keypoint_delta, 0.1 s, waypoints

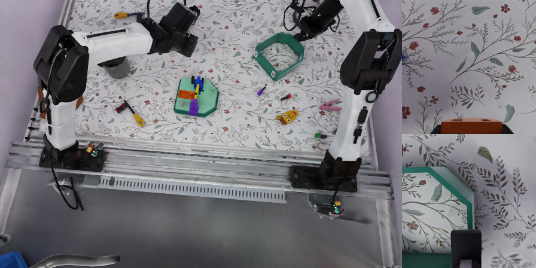R 357 764 597, -15 99 7, 83 9 55, 9. L -39 766 576, 29 78 55, 87 3 -49, 44. Camera 854, 0 95 31, 100 -1 0

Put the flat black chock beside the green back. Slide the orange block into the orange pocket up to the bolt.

R452483481521503505510500486 L484491479482506490564509455
